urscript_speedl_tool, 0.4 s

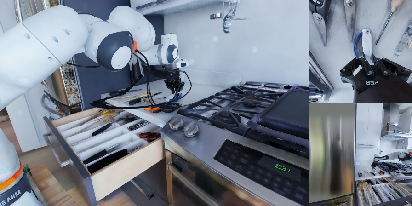R 108 299 977, 10 98 19, -70 -6 71, 27. Camera 318, -2 34 94, 100 6 0

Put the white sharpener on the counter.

speedl(in_tool([-0.001, 0.000, -0.006, 0.00, 0.00, 0.00]), a=5)
rq_move(141)
